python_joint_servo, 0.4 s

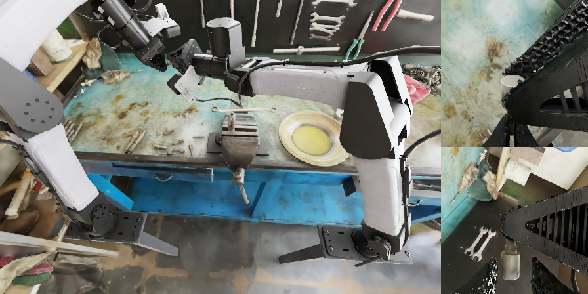R joints 49 126 105 12 -16 -114, 401 179 273, 43 89 -15, -28 29 92, 28. L joints -16 108 120 -83 11 30, 385 210 263, 25 -28 -93, -74 -67 0, 6. Camera -87 2 563, 56 6 -83, 7 -100 -3
right.servo_j([0.848, 2.205, 1.840, 0.216, -0.278, -1.997])
right.gripper.move(0.028)
left.servo_j([-0.276, 1.888, 2.103, -1.448, 0.199, 0.525])
left.gripper.move(0.006)

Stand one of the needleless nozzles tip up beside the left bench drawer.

left.servo_j([-0.277, 1.867, 2.073, -1.426, 0.200, 0.528])
left.gripper.move(0.000)
